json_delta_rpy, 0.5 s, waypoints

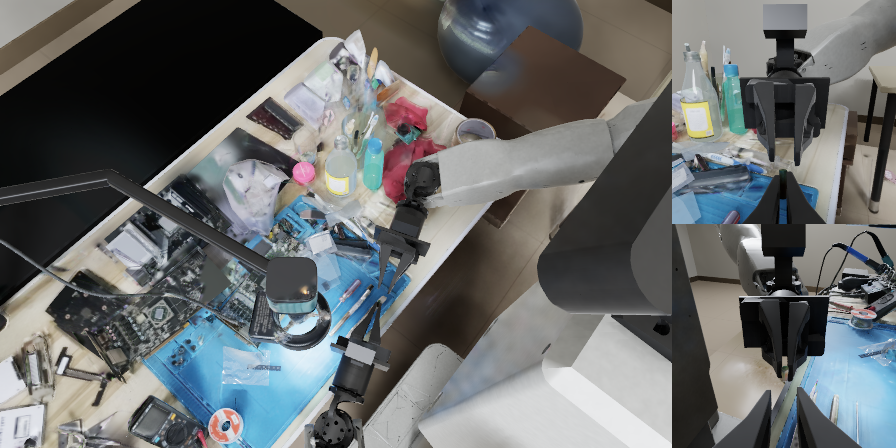R 304 -83 103, -34 94 -9, 94 34 1, 16. L 289 -39 100, 34 -94 8, -94 -34 -1, 4. Camera 186 186 941, 28 -32 -90, -75 -66 0

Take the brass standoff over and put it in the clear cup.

{"right": {"position": {"x": -4.1, "y": 10.3, "z": 0.9}, "rotation": {"roll": -0.2, "pitch": 0.3, "yaw": 0.1}, "grip": 0.19}, "left": {"position": {"x": -2.9, "y": -1.3, "z": -0.8}, "rotation": {"roll": -0.3, "pitch": 0.4, "yaw": -0.4}, "grip": 0.02}}
